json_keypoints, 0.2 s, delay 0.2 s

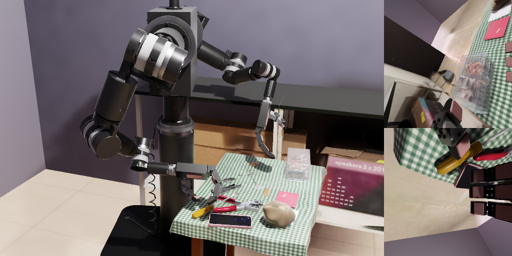R 201 -301 63, 51 34 -79, 70 -70 15, 50, tips -28 91 161, -28 142 169, -32 163 144, -31 183 119. L 569 200 193, 37 42 -83, -8 90 42, 117, tips -34 -91 164, 54 -218 212, 50 -245 187, 46 -261 153. Base. Camera 311 -1829 945, -10 93 -34, 99 10 0
{"right": {"points": [140.1, -341.8, 157.9, 176.8, -276.6, 57.9, 225.5, -325.2, 68.2], "thumb": [-27.5, 91.0, 160.9], "index": [-27.7, 141.7, 169.0], "middle": [-31.9, 163.0, 144.4], "ring": [-30.8, 183.2, 118.7]}, "left": {"points": [524.8, 150.0, 293.3, 563.4, 262.1, 222.1, 573.9, 137.9, 164.6], "thumb": [-34.2, -91.2, 163.8], "index": [53.7, -218.1, 211.8], "middle": [50.4, -244.8, 186.5], "ring": [46.3, -261.5, 153.4]}, "base": [0.0, 0.0, 0.000]}

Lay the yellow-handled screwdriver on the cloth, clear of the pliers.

{"right": {"points": [145.8, -342.5, 137.5, 184.7, -279.3, 38.0, 229.1, -323.7, 47.4], "index": [-30.8, 136.4, 164.3], "middle": [-35.6, 157.4, 139.9], "ring": [-33.8, 177.5, 114.3]}, "left": {"points": [524.8, 150.3, 293.1, 563.3, 262.4, 221.9, 573.9, 138.2, 164.5], "thumb": [-34.3, -91.1, 164.0], "index": [54.2, -218.3, 211.9], "middle": [50.7, -244.9, 186.6], "ring": [46.9, -261.7, 153.5]}, "base": [-0.1, -0.1, 0.000]}
